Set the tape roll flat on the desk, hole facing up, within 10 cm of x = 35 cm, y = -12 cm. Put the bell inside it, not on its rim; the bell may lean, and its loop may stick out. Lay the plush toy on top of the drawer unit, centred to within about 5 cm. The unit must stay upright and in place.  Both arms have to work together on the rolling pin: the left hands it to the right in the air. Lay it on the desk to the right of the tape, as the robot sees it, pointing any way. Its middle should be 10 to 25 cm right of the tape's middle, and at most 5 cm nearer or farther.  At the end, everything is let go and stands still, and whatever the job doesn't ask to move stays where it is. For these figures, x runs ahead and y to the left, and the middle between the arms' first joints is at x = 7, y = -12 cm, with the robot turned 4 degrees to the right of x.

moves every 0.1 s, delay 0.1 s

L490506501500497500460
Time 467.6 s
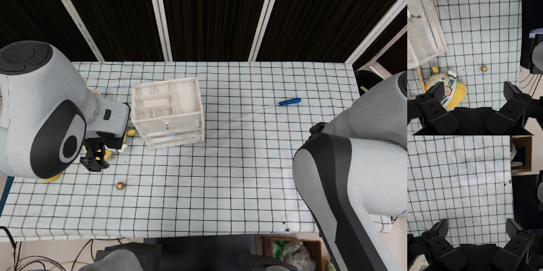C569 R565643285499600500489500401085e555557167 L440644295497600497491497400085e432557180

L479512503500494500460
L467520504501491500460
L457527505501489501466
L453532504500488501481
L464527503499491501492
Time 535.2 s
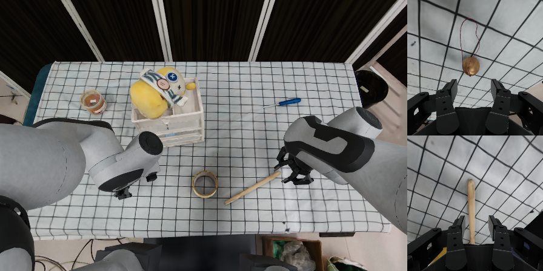C569 R565695290468593482548499412035e563551222 L423708282448583482536502407050e435553240

R504473482 L505520506499498496500
R504477485 L505519505499498496500
R502483489 L505517505499498496500
R501486490 L505515505499498497500
R501489491 L505514505499499497500
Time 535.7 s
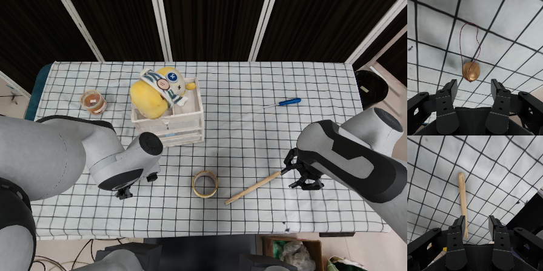C569 R567686285468593482548500412035e564549209 L423711282448583481536501407050e434554243

R501490492 L505513505499499497500
R501490493 L505513505499498497500
R501489493 L505512504499498497500
R501489493 L504509502
R501490493 L503506500
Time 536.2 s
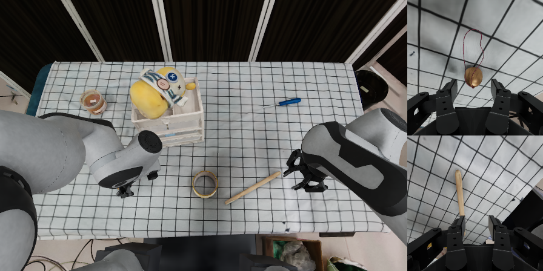C569 R568683283468593482548499412035e564549205 L424713283450585480537500407050e433555246

R500493494 L502502500
R500495496
R499497497 L500497501
R499498497 L500496500
R499498497 L500496500
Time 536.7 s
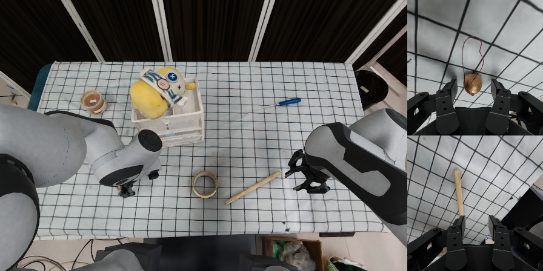C569 R569682282468593482548500412035e564549202 L425715283452585479538499407050e432557249

R499498497 L499496500
R500498498 L499496500
R500498499 L498496500
L498496500
L498497499
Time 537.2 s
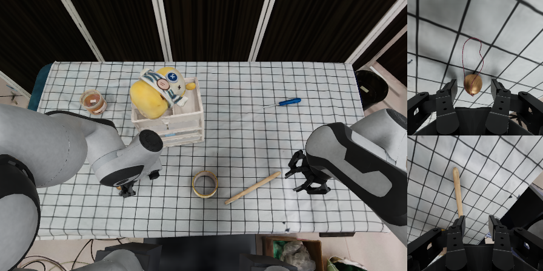C569 R568681281467593482548499412035e564549202 L425715284451585480538499407050e432557249

L498497498
L499498497
L499499496
L500500496
L500500497
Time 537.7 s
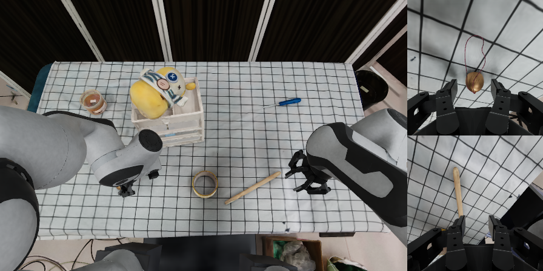C569 R568681281467593482548499412035e564549202 L424714284451585480538500407050e432556248

hold
hold
hold
hold
L500500500500500500460
L500500500500500500460
